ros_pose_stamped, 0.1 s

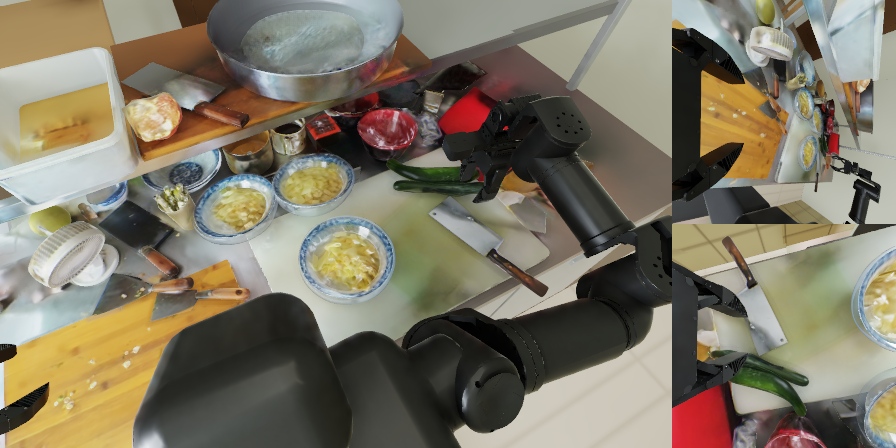R 336 -583 128, 3 4 -100, 98 -19 2, 62. L 319 323 195, 39 -72 -57, -88 -47 0, 94. Camera -20 -46 819, 50 -24 -83, -44 -90 0
right_pose: {position: {x: 0.3358, y: -0.5831, z: 0.1280}, orientation: {x: -0.772, y: -0.635, z: -0.025, w: 0.006}}
right_gripper: {position: 0.0620}
left_pose: {position: {x: 0.3191, y: 0.3229, z: 0.1953}, orientation: {x: 0.759, y: -0.457, z: 0.398, w: 0.237}}
left_gripper: {position: 0.0944}

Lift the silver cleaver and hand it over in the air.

right_pose: {position: {x: 0.3118, y: -0.5798, z: 0.1351}, orientation: {x: -0.836, y: -0.546, z: -0.051, w: -0.010}}
right_gripper: {position: 0.0616}
left_pose: {position: {x: 0.3191, y: 0.3229, z: 0.1951}, orientation: {x: 0.759, y: -0.458, z: 0.397, w: 0.237}}
